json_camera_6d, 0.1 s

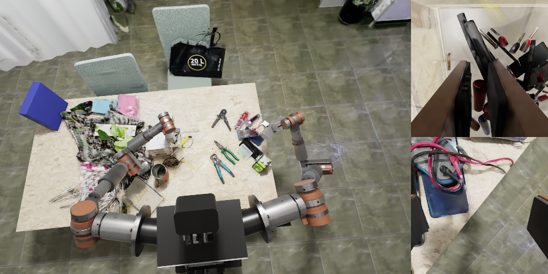R 382 -47 1296, -3 6 100, 70 -71 6, 72. L -206 -14 1300, 1 32 95, 11 94 -32, 11. Camera 1348, -1 -33 -94
{"right": {"position": [0.382, -0.047, 1.296], "rotation": [-0.714, -0.700, 0.016, 0.700, -0.712, 0.064], "gripper": 0.072}, "left": {"position": [-0.206, -0.014, 1.300], "rotation": [0.994, -0.107, 0.024, 0.109, 0.943, -0.315], "gripper": 0.011}}

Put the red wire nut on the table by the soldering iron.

{"right": {"position": [0.382, -0.047, 1.296], "rotation": [-0.713, -0.701, 0.015, 0.700, -0.711, 0.065], "gripper": 0.072}, "left": {"position": [-0.204, -0.019, 1.290], "rotation": [0.993, -0.112, 0.023, 0.113, 0.942, -0.317], "gripper": 0.004}}
